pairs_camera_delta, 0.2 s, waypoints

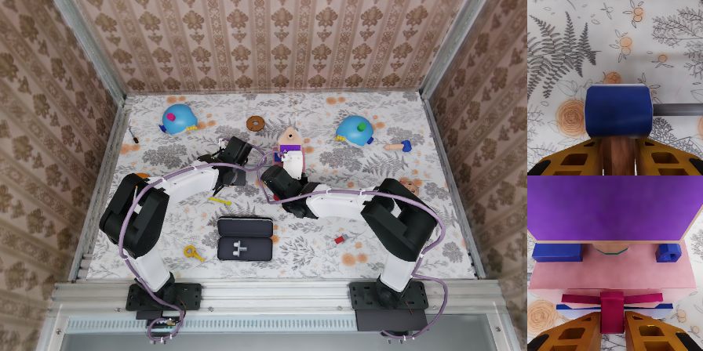R 78 0 1007, 2 -38 93, 100 0 -2, 14. L -104 -5 1032, -2 -2 100, 100 3 2, 18. Camera 958, -3 -49 -87

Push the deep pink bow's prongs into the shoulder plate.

R: position x=+0 y=+0 z=+0 grip=-14 | L: position x=+20 y=+3 z=+6 rotation rx=-0.5 ry=+1.3 rz=-0.8 grip=-18
